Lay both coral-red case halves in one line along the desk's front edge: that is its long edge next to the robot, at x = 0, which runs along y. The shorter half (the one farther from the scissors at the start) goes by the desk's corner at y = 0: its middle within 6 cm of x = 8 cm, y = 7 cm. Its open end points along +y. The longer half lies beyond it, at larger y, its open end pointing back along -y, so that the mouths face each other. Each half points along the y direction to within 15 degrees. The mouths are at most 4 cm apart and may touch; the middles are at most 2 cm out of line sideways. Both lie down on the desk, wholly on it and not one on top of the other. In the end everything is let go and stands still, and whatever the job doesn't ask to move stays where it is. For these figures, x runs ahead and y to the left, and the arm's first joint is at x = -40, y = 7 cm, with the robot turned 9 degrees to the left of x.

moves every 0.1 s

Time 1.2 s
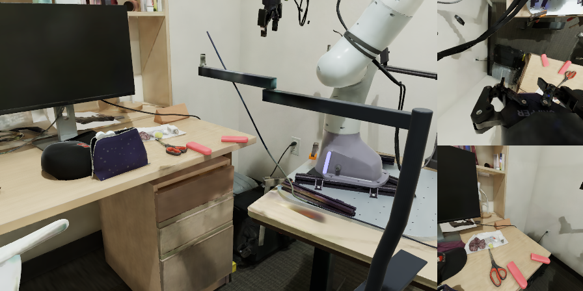C520 R548521620502597523444520419089e616458506

R494510495499498500480
R489519490498497500480
R482530484498495500482
R477536482497493500492
R475539481497493501500
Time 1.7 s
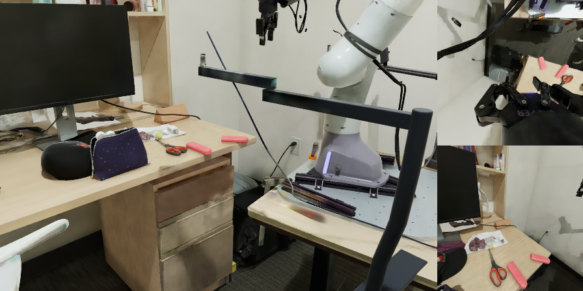C520 R545529615503598520449519416068e616458507

R475539480497493502500
R475539480497493502500
R475540480497493502500
R480529485498495502500
R480530485497495502500
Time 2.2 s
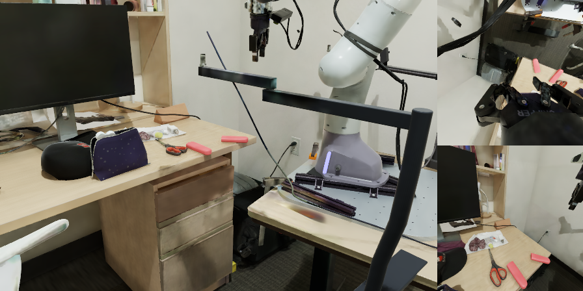C520 R537544608503599517456516412068e615457509

R479531485497494502500
R476536482497493502500
R480529486497494502500
R480531485497494502500
R480533486497494502500
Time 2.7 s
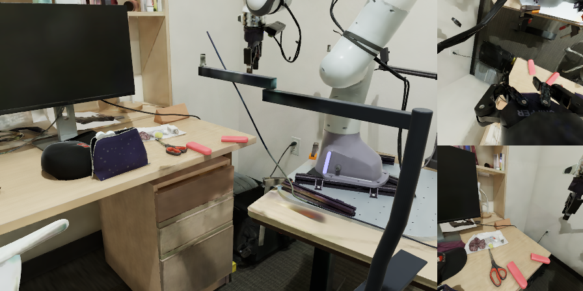C520 R531555602502599513462513409068e612456512

R478538484497493502500
R482530487497494502500
R481532486497493501500
R480534486497493502500
R478538485496492502500
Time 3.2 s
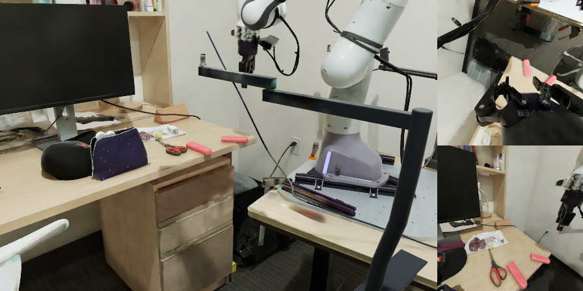C520 R526568597501599510468510406068e606455517

R482531488497494502500
R483533489497494501500
R483536489497493501500
R481541486496493501500
R484533489497494502500
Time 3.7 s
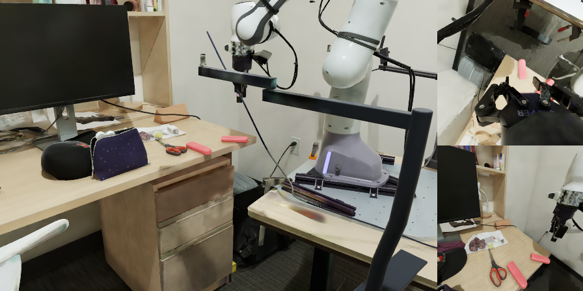C520 R521581592501600506476507403068e598454523

R485535490497494501500
R486535492497494502500
R486535492497494502500
R487533493497494502500
R490524496498496501500
